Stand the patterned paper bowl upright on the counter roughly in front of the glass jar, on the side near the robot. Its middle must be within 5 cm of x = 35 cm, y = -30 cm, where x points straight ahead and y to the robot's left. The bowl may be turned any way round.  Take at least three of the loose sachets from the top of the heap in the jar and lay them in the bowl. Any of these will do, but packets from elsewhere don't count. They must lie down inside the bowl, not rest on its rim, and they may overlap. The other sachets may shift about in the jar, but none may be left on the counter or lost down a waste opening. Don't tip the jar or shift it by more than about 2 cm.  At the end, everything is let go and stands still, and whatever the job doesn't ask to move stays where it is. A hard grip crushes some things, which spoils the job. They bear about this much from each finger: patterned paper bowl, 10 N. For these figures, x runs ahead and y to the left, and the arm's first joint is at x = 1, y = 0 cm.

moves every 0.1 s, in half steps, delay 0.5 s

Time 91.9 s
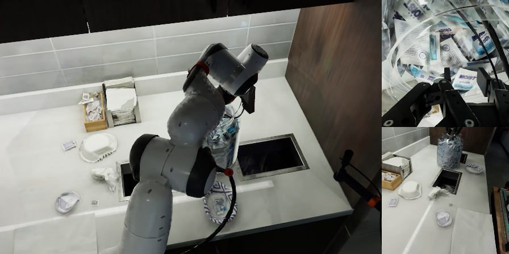C550 R517774493458591500485494401031e493695386

R493508490500506489500
R493504493500506489500
R491506495501504490500
R489506497501504490500
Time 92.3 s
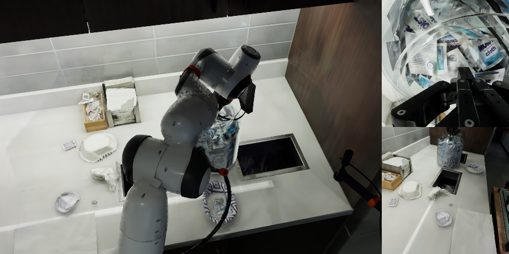C550 R518776494467594505482498402002e490693384

R491508495500504492500
R493508493500504492500
R497510492500504492500
R498510490500504492500
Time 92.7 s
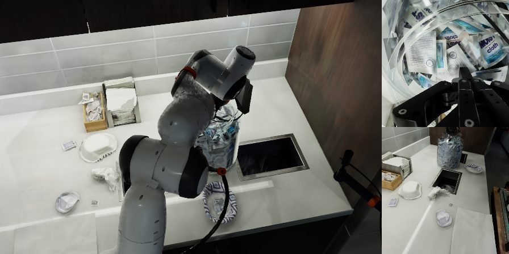C550 R517777494469595505481499402000e489692383

R498510490500504492500
R500510489500504492500
R498508487498504493500
R498506487
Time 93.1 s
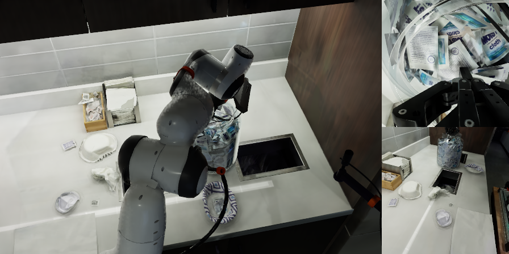C550 R515776495469595505481499402000e488692383

R498506487
R498506487
R498506487
R498506487
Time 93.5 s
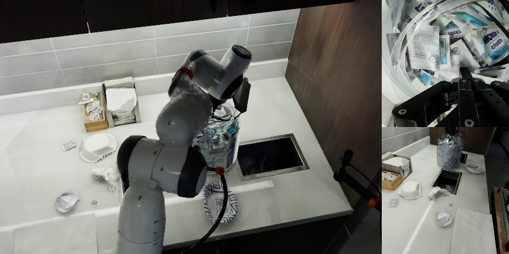C550 R515777495471596506480500402000e488691383

R498506487
R498508487
R507506484
R514504483
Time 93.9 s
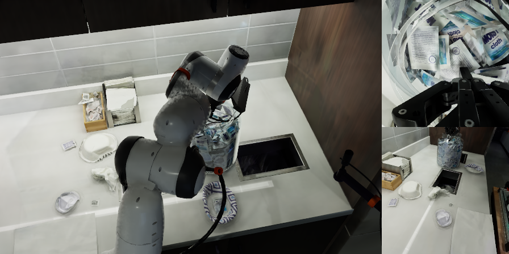C550 R515777495473596508478502402000e487690382

R514504483
R518504481
R519504480
R519504480
R519504480
R517504480
R514504483
R510496493500494503500
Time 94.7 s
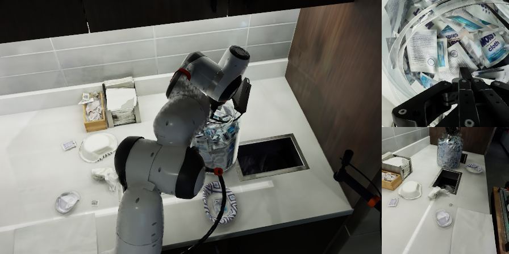C550 R517777494474596507477501403000e487690381

R508486500503494503500
R509482505504494501500
R509482505504494501500
R509482505504494501500
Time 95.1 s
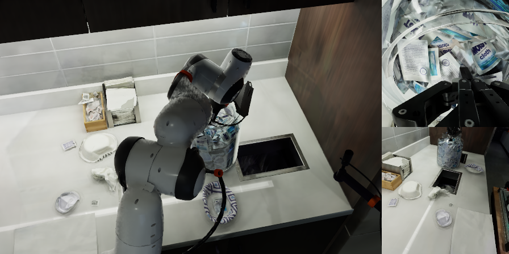C550 R518779490474596505476499403000e487689380

R509484505
R506488506
R504494504
R501496504
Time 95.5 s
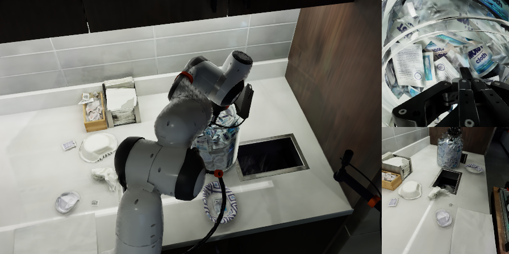C550 R518779490474596505477499403000e487689380

R501498504
R499500504
R497502506
R497504506
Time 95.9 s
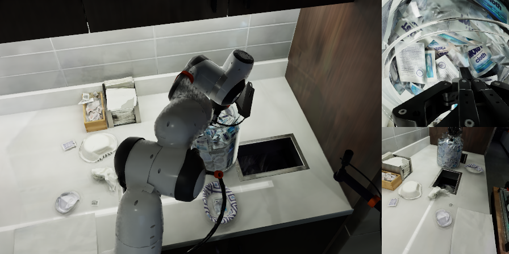C550 R519778490474596506479500402000e487689379

R497506506
R499506507
R499506507
R499504507
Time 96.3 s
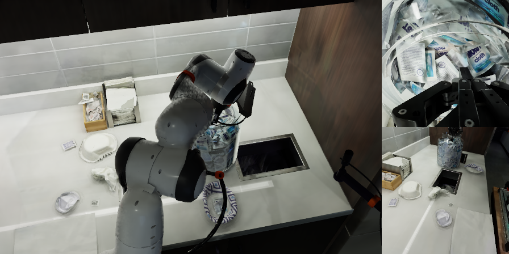C550 R520777489473596506479500402000e488689379

R500502506
hold
hold
hold
hold
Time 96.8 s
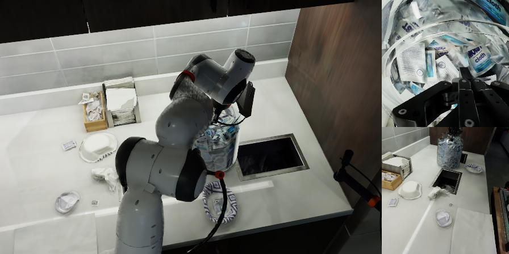C550 R520777490473596505480500402000e488689380

hold
hold
R492498500
R486498500
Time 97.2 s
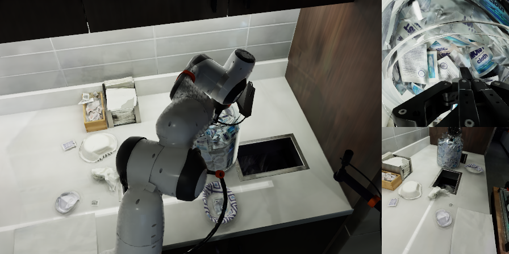C550 R520777490473596506480500402000e488689380

R486500500
R484500502
R486500503
R485500505
R485500505
R483500506
R482500507
R482500507
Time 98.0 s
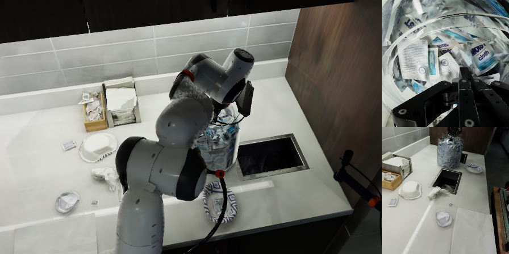C550 R518777491473596506480500402000e488689380

R482500507
R482500507
R482500507
R482500507
R482500507
R482500507
R483502506
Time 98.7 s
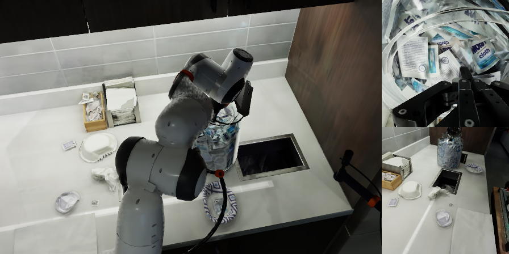C550 R518777491472596506480500402000e488689380

R483502506
R483502506
R483502506
R483502506
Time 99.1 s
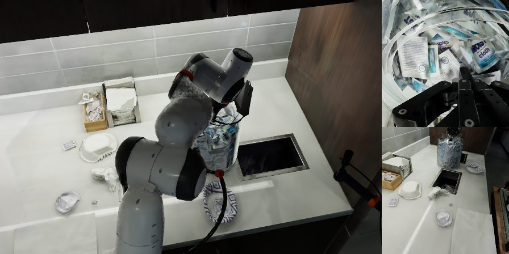C550 R518777491473596506479500402000e488689380

R483502506
R489500503
R494498500
R499496499
R494496500
R492496503
R489498503
R485498505
R486500503
R493502499
R501506493
R507506490
R510508490
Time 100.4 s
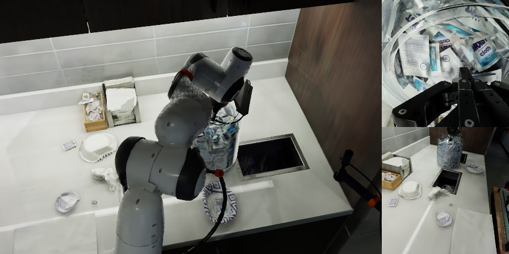C550 R517777492473596506479500402000e487689380

R510508490
R510508490
R510508490
R510506490
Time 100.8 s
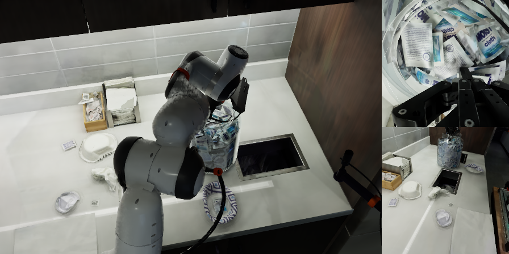C550 R514776493473596506480500402000e487689381

R507506490
R504506493
R500504494
R500504494
R500504494
R500504494
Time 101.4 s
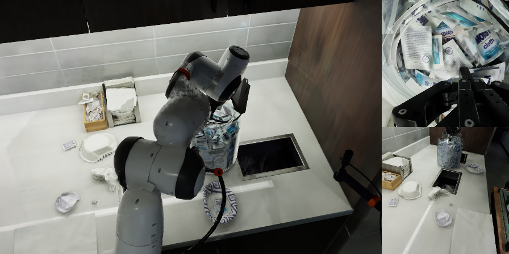C550 R515776493473596506479500402000e487689381

R500504494
R500504494
R500504494
R500504494
R500504494
R500504494
R500492494497498509500
R503482494495496517500
R497480492492488528540
R491478495491482536540
R493478507494482533540
R498480520498486523540
R500484517497490511532
R503484517500492506524
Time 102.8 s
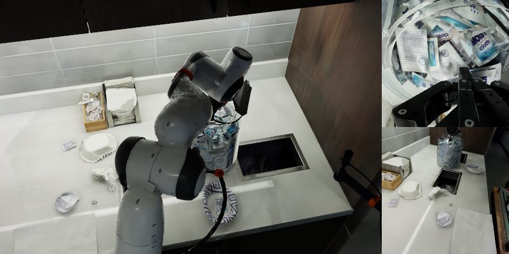C550 R515776490467594503479496402002e488690381

R500480520503494503515
R500478517503494503506
R502478513
R504478513
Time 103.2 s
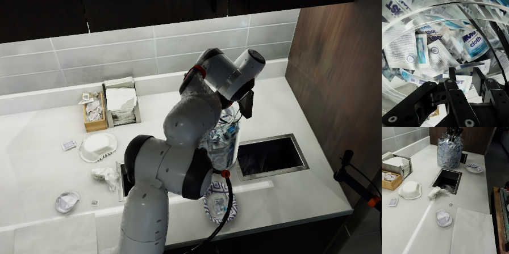C550 R514775488455589499484491402033e492693384

R506484514
R503492511
R500500506
R499504504
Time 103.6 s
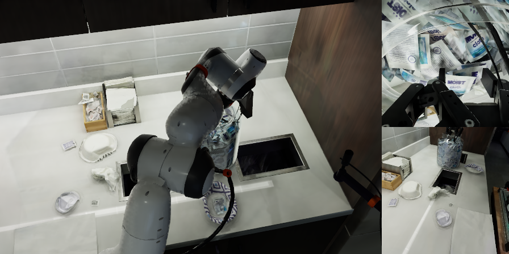C550 R514776489454589497487490401052e493695386

R499504501
hold
hold
hold
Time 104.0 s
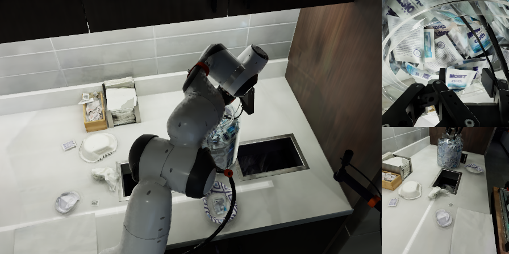C550 R515773491454589498488491401052e494696386

hold
R493506499500494506500
R483514498499486513500
R486514497497486511500
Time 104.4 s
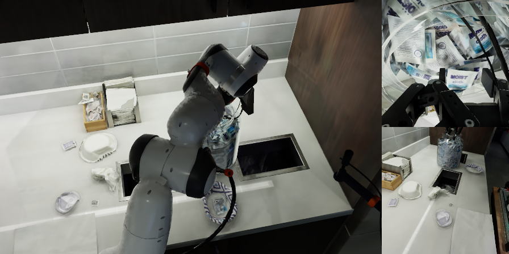C550 R514773491453588498488491401052e494696387

R487518499497488514500
R490518499498488517500
R490514499499490518500
R493510499500492517500
R493506502502498513500
R493500504503502511500
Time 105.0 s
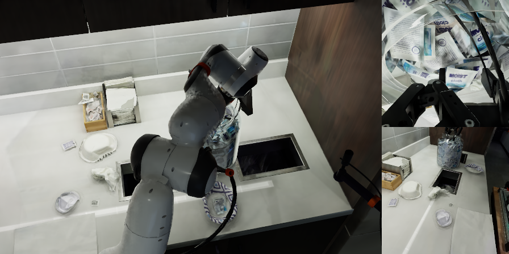C550 R512775490450586495493491401052e495697388

R489500503502506510494
R486500503500508511494
R487504499499508507500
R487510502500506506500
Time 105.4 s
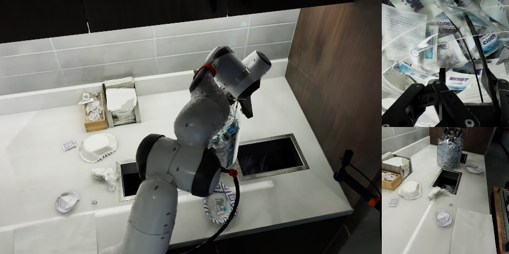C550 R511777490443582493498491400052e497700390

R486510500
R486510500
R486510500
R486510500
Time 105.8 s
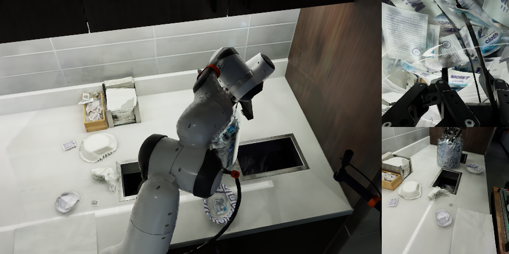C550 R511776491439579496496492400046e498701390

R486510500
R486510500
R487510499
R487510499
R487510499
R487510499
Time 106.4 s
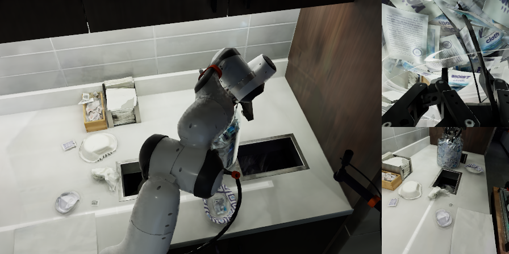C550 R511776491438579496496492400046e499701390

R487510499
R487510499
R487510499
R487510499
R487510499
R490504499
R492498500
R490498499
R489498500
R487500499
R484500499
R486502500
R486504500
R486506500
R487508499
R487508499
R487508499
R487508499
R487508499
R487508499
R487508499
R487508499
R487508499
R487508499
R487508499
R487508499
R487508499
R487508499
R492500500
R494492500
R494492500
R492492500
R492492500
R489494500
R486494500
R484494502
R484496502
R484498502
R484500502
R486504500
R486506500
R486508500
R486508500
R486508500
R486508500
R486508500
R486508500
R486508500
R486508500
R486508500
R486508500
R486508500
R486508500
R486508500
R486508500
R490498502
R496490501
R496490501
R496490501
R496490501
R496490501
R496490501
R496492501
R497492500
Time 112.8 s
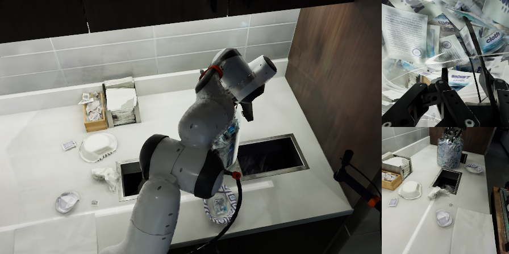C550 R510776491437578497495492400046e499701390

R497494500
hold
hold
hold
R501504499
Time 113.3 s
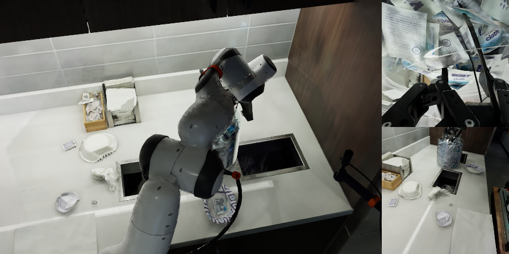C550 R510776491438578497494492401046e499701390

R501504499
R503504497
R503504497
R503504497
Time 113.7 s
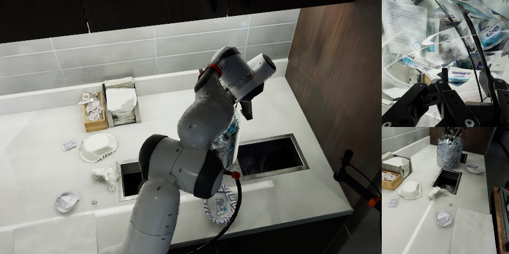C550 R510775492438578497494492401046e499700389

R503504497
R506504497497500497500
R510504498496500493500
R513504498496502490500
R517504500494502489500
R517500500497502492500
R517500502498502493500
R517498502500502494500
R517498502500502494500
R517498502500500494500
R517498502501500493500
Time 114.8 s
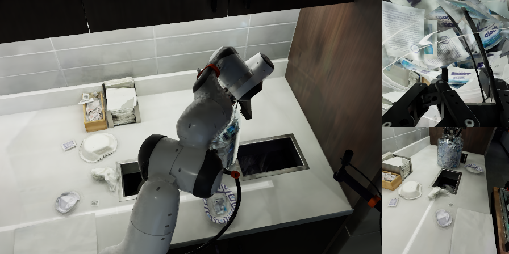C550 R510776491440580495493489401046e498700390

R517498502
R514500503
R510500501
R506502500
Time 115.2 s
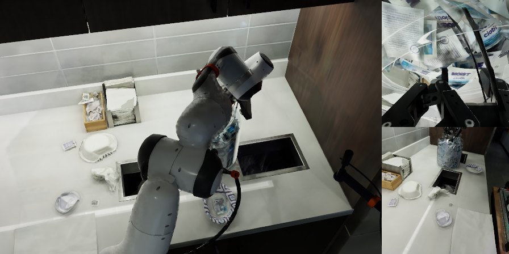C550 R510776491440580495493489401046e498700390

hold
hold
hold
hold
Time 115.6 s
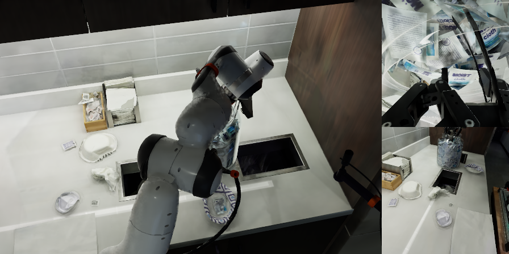C550 R511775491442581495493489401046e498700390

R497502497503500503506
R497504494504500504506
R494504494504500507505
R490504493504500510500
R487502493506500511500
R483500495506498514500
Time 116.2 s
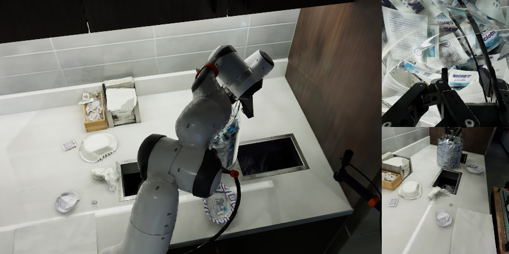C550 R512775492442582496493489401047e498700390

R483498498506498514500
R483498498506500514500
R484496499506500514500
R484496499504500513500
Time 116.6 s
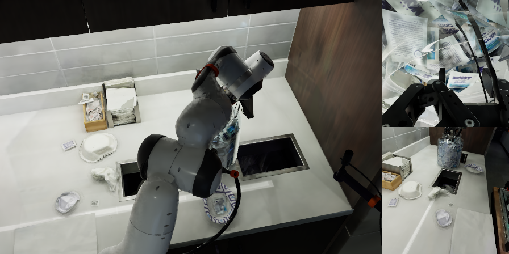C550 R512776491442581496493489401052e498700390

R487498499503498511500
R487500499503498511500
R487504499502498510500
R487506499500500511500
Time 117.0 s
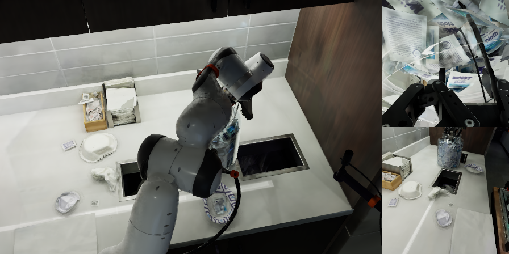C550 R511777491440580496493490401052e498700390

R487504499500500511500
R487504499500500511500
R487504499502500510500
R487504499502500510500
R487504499502500510500
R487504499502498510500
R489504497500498508500
R489504497500498506500
R490504499
R490504499
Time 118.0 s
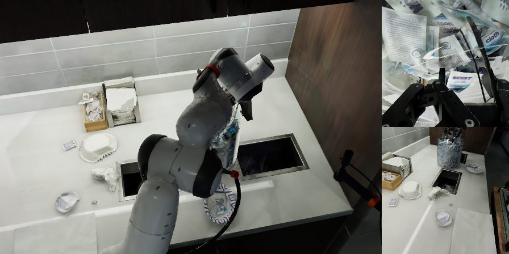C550 R510777491439579496493490401052e498701390

R490504499
R490504499
R490504499
R493500499
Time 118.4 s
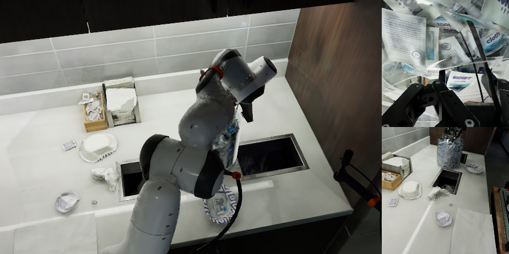C550 R510777491437577497493491401052e499701390

R496496499497496500500
R500490497
R504486499
R510484501
R513482504
R511482505
R509482505
R506482506
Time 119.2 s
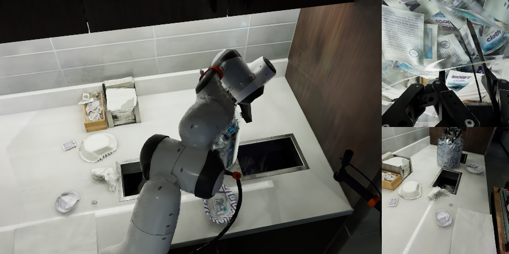C550 R509777491436577496495490401052e499701390

R503482506
R503482506
R504482504
R504482504
R504482504
R504484504
R506486503
R506490500
R506494497
R504496496
